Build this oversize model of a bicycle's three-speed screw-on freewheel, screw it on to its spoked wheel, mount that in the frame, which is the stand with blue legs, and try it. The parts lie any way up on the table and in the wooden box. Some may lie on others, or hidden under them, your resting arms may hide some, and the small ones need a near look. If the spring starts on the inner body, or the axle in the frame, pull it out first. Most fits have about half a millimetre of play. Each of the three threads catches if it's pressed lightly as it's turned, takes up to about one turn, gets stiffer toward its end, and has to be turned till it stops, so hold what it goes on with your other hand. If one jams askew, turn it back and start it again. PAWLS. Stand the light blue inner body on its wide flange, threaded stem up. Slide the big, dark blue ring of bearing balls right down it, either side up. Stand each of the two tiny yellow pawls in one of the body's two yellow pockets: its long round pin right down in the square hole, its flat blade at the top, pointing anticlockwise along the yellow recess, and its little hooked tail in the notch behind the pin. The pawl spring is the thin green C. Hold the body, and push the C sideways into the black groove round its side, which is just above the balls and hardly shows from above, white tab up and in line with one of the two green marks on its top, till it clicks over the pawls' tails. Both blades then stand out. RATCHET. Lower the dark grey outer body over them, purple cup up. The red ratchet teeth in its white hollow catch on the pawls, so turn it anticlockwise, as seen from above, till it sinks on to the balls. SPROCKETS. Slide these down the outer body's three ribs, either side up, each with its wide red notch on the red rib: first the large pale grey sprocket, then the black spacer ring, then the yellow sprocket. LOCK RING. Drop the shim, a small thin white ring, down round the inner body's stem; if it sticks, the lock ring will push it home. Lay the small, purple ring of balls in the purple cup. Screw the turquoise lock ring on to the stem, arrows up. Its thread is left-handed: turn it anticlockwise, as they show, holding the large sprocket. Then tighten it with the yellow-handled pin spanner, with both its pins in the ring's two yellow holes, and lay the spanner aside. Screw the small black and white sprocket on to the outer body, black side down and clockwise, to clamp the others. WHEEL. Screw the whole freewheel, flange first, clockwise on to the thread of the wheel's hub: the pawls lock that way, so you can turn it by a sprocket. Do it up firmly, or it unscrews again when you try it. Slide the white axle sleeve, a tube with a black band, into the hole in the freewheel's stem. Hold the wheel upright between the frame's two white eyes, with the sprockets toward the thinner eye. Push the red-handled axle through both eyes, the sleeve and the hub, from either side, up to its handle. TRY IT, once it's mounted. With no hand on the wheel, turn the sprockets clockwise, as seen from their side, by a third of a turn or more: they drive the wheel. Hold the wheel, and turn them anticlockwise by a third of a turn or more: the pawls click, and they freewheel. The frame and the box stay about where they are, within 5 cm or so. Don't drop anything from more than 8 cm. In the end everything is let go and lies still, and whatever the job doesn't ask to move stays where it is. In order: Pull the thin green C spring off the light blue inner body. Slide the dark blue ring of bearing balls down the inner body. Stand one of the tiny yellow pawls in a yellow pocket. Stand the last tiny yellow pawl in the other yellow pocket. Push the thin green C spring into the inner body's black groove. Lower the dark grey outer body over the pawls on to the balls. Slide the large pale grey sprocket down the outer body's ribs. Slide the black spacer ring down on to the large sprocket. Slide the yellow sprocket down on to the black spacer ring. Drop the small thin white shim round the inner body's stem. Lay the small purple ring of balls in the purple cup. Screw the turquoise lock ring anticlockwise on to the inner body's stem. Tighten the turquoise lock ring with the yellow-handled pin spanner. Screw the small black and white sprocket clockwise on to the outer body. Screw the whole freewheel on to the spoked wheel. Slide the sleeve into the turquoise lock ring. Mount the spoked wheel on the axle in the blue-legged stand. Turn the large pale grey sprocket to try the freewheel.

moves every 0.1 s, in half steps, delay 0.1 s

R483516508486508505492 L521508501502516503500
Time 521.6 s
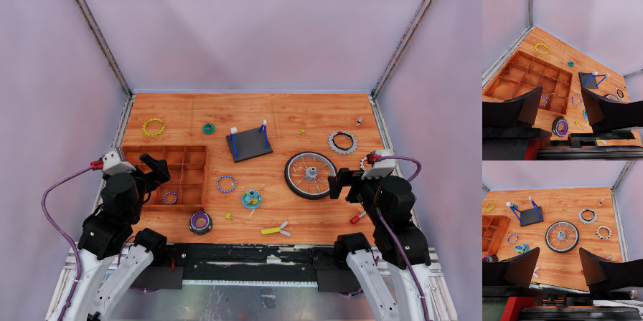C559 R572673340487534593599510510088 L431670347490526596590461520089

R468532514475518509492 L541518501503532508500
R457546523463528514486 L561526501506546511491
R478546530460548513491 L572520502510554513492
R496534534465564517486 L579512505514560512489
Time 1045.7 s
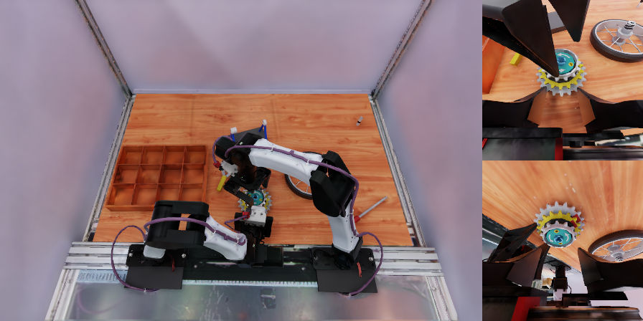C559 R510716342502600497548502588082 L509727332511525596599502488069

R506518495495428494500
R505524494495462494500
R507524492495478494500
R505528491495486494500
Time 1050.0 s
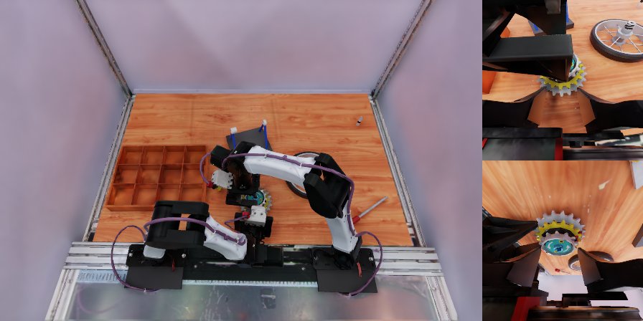C559 R509721342502600498511502599082 L509727332511525596599502488069

R497498500
hold
hold
R500498500500500500460
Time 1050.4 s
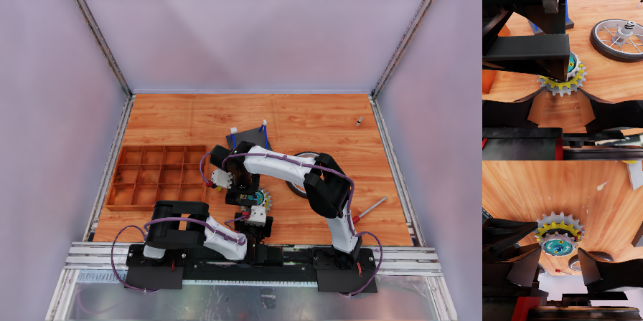C559 R508720343502600498512502599082 L509727332511525596599502488069

R500498500500500500460
R500498500500500500460
R500498503500500500460
R500498503500500500460
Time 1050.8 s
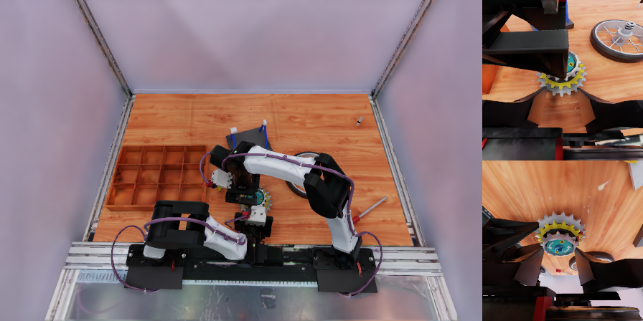C559 R508720342502600497512502599068 L509727332511525596599502488069

R500498503500500500460
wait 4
R500502503500512500490
R500506503500524500490
R498508501500554500490
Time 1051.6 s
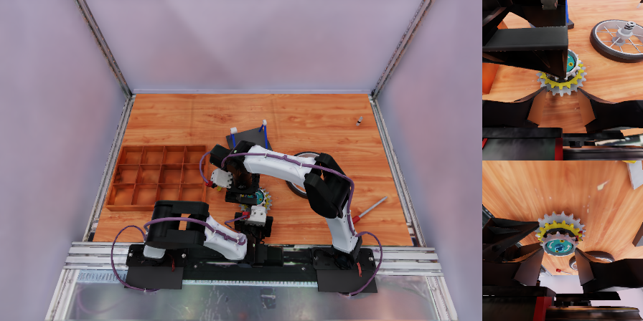C559 R508720342502600497513502599068 L509727332511525596599502488069

R498512501500580500490
R499514498500602500490
R499516498498612501490
R498516497498616501490
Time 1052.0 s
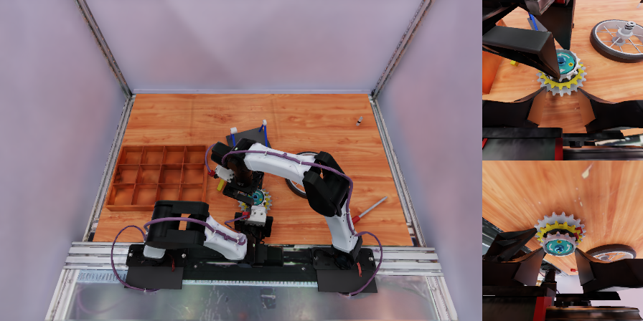C559 R508721343502600498545501589068 L509727332511525596599502488069

R498518497498618501490
R496520495498620501490
R495522494498620501490
R495520494500622503490
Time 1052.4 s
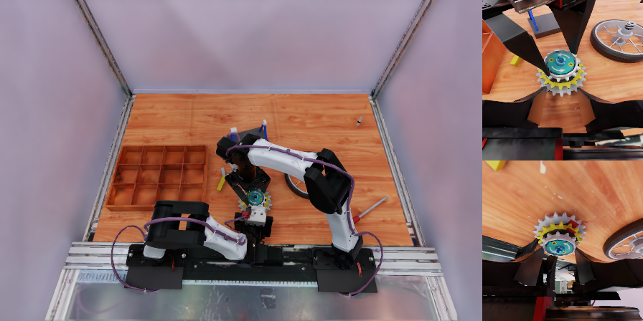C559 R508721343502600498584499555068 L508727332511525596599502488069

R494518492501624502490
R494518492501626502490
R492518493500626500490
R500500500500500500490
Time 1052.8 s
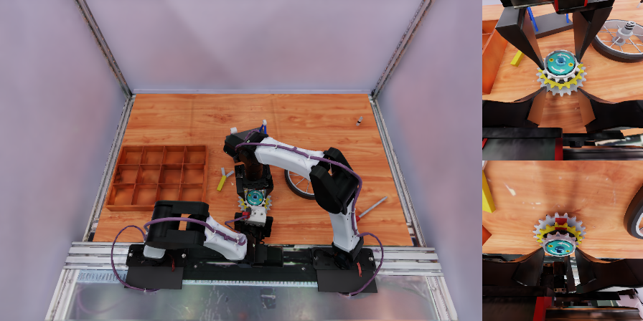C559 R509721343502600499600498505068 L508727332511524596599502488069

R500500500500500500490
R500500500500486500490
hold
hold
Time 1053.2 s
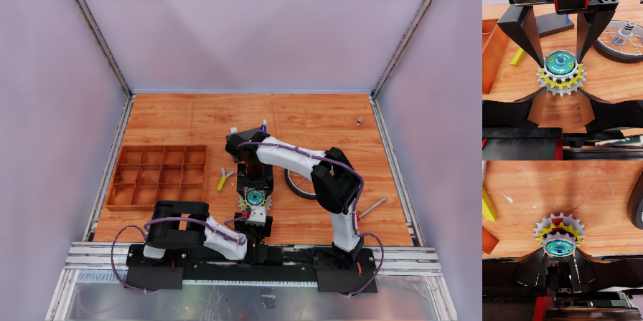C559 R509721344502600498600498498068 L508727332511524596599502488069

R500500497501512502490
R500504497501524502490
R500508497501536502490
R500508497501546502490
R500510497501554502490
R499510498500558500490
